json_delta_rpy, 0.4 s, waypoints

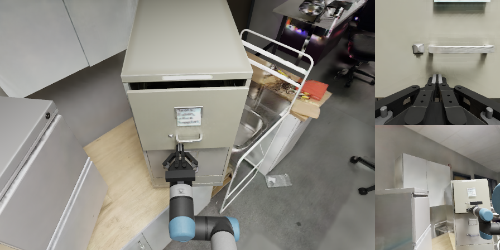R 494 -306 480, 74 -68 0, -68 -74 0, 1. Camera 150 -1 1177, 45 -45 -77, -71 -71 0

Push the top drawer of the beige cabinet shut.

{"arm": {"position": {"x": 13.3, "y": -11.8, "z": 1.0}, "rotation": {"roll": 0.0, "pitch": 0.0, "yaw": 0.5}, "grip": 0.00}}
